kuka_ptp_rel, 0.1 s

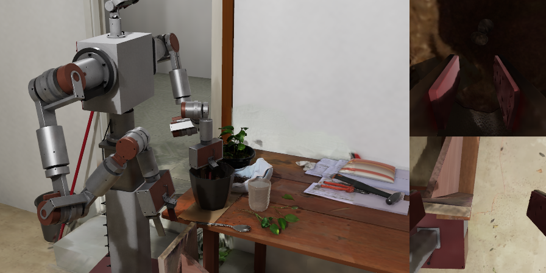R joints 113 -70 -82 -116 25 124 4, 382 -414 162, 26 3 -96, 0 -100 -3, 84. L joints -107 -104 157 -99 -11 119 -47, 343 63 104, 1 1 -100, -43 -90 -1, 26. Camera 944 -1614 940, -32 88 -34, 94 34 0

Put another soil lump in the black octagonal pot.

L: PTP_REL {A1 -1.25, A2 -0.76, A3 -1.06, A4 -1.53, A5 -1.00, A6 2.81, A7 -0.15}
L: GRIP(25.6)
